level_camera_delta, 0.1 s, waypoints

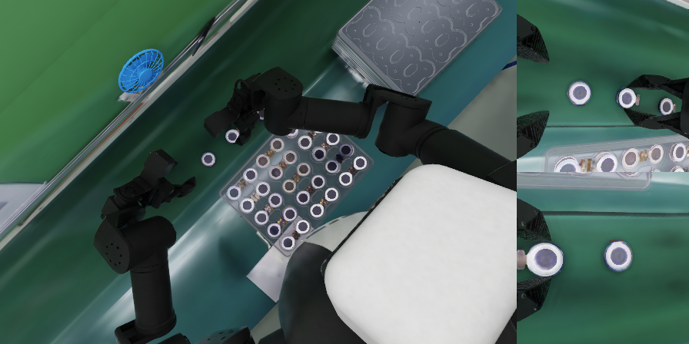R -83 890 170, -28 93 -24, -65 0 76, 43. L -214 813 50, 30 88 36, 77 0 -64, 59. Camera 877, 0 100 6, 100 0 0

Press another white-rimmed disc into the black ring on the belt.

R500492500500499500503 L500500500500499500500
